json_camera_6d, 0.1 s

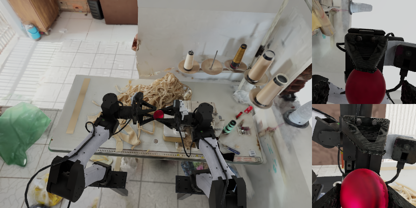R 16 49 779, -99 -11 7, 13 -84 52, 42. L -10 40 784, 100 3 1, 2 -57 -82, 72. Camera 1000, 1 -52 -86
{"right": {"position": [0.016, 0.049, 0.779], "rotation": [0.004, -0.528, -0.849, 0.131, -0.842, 0.524], "gripper": 0.042}, "left": {"position": [-0.010, 0.040, 0.784], "rotation": [0.022, -0.819, 0.573, 0.022, -0.573, -0.820], "gripper": 0.072}}

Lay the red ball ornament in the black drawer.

{"right": {"position": [0.008, 0.044, 0.779], "rotation": [0.006, -0.527, -0.850, 0.131, -0.842, 0.523], "gripper": 0.036}, "left": {"position": [-0.010, 0.039, 0.780], "rotation": [0.025, -0.846, 0.533, 0.013, -0.532, -0.846], "gripper": 0.073}}
